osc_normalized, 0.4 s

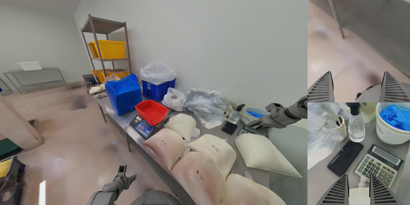R 513 -711 143, 46 -14 -88, -33 -95 -1, 51. L 344 232 -226, 51 1 -86, 0 -100 -1, 119. Base. Camera 49 25 623, 86 1 -50, 1 -100 0

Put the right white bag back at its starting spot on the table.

[-0.018, -0.004, 0.176, -0.035, -0.096, -0.027, 0.16, 0.000, 0.000, 0.000, 0.000, 0.000, 0.000, -0.98, 0.000, 0.000, 0.000]
